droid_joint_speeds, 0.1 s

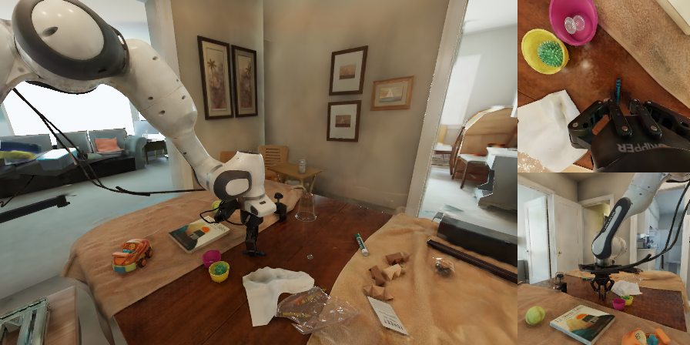R joints 11 35 -10 -114 9 149 44, 607 10 13, 0 0 -100, 75 66 0, 25. Camera 232 -455 476, 63 72 -29, 75 -66 -1

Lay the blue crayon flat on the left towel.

[0.00, -0.04, 0.01, -0.02, -0.01, -0.01, 0.01, 0.71]
